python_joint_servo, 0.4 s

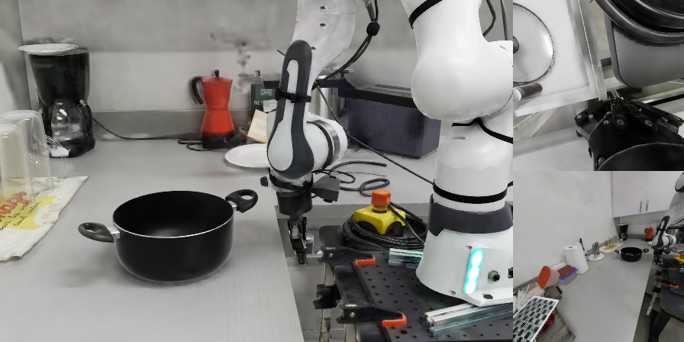R joints -55 35 0 -143 -8 169 -35, 223 -305 -42, -13 14 -98, 22 97 11, 0. Camera 392 891 577, -5 -95 -32, -100 6 0
arm.servo_j([-0.964, 0.615, 0.000, -2.496, -0.146, 2.954, -0.602])
arm.gripper.move(0.000)

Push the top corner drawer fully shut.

arm.servo_j([-0.875, 0.690, -0.151, -2.398, -0.220, 3.065, -0.610])
